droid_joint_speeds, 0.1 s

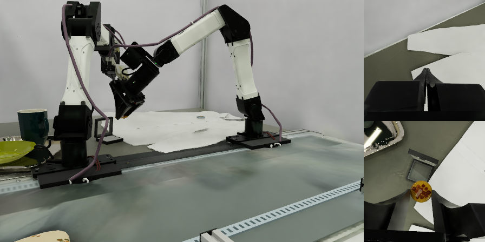R joints 73 104 71 -15 27 26, 199 109 103, 61 43 -66, 58 -81 0, 43. L joints -28 116 98 -7 -1 0, 527 30 211, 81 -42 -41, -46 -89 0, 0. Camera -767 438 273, 85 -50 -19, -50 -86 1

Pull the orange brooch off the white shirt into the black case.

[0.01, 0.00, -0.01, -0.01, 0.01, 0.01, 0.65, 0.00, 0.00, 0.05, -0.07, 0.01, -0.01, 1.00]
